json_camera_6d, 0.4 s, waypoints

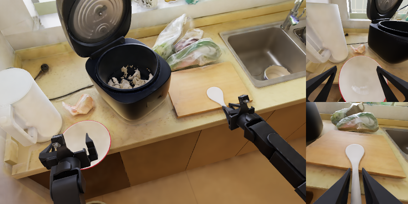R 298 20 878, -35 -48 80, 92 -35 19, 28. L -253 120 675, -26 -55 79, 96 -22 16, 99. Camera 773, 0 -56 -83
{"right": {"position": [0.298, 0.020, 0.878], "rotation": [-0.186, -0.805, -0.563, 0.917, -0.347, 0.194], "gripper": 0.028}, "left": {"position": [-0.253, 0.120, 0.675], "rotation": [-0.089, -0.801, -0.592, 0.961, -0.225, 0.160], "gripper": 0.099}}

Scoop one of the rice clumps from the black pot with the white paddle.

{"right": {"position": [0.298, 0.027, 0.881], "rotation": [-0.181, -0.812, -0.555, 0.920, -0.339, 0.197], "gripper": 0.028}, "left": {"position": [-0.253, 0.120, 0.675], "rotation": [-0.090, -0.801, -0.592, 0.961, -0.226, 0.160], "gripper": 0.099}}
